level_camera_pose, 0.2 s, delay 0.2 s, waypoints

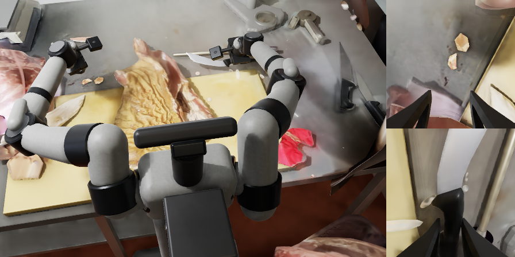R 164 987 1042, -8 93 37, -21 -38 90, 24. L -398 909 926, 1 91 42, 49 36 -79, 43. Camera 1040, 0 81 59, 100 0 0
R541747511492593537479462590024 L401727482501591542549536421043

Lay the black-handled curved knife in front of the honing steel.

R540750512492592538479461590000 L401727482501591542549536421044
